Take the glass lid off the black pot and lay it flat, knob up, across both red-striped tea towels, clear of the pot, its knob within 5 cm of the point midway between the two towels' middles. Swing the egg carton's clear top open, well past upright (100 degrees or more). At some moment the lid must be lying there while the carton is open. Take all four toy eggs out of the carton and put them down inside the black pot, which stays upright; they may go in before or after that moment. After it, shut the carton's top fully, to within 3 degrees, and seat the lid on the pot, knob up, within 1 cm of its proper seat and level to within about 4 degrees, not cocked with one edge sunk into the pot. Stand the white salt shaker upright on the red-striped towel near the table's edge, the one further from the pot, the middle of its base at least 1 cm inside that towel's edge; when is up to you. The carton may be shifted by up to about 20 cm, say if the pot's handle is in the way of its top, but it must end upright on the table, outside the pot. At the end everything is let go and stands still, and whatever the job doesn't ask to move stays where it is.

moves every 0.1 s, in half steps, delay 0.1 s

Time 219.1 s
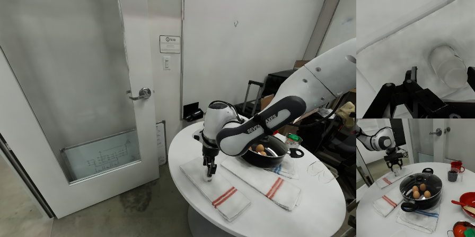C527 R539638377500600500510500400066e623506327

R500462498
R500440498
R502426498
R504402497
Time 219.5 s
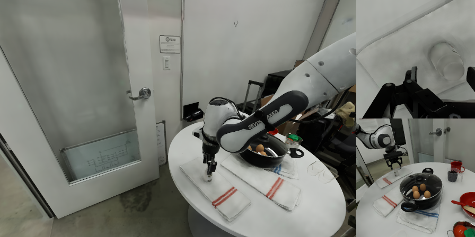C527 R538633378499600501510501400066e624502326

R507384495
R511368492
R515360490
R517398489
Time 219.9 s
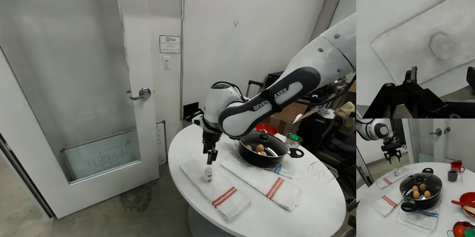C527 R537616379498600502510502400066e625490326

R517442489
R515482490
R511506492
R506510497
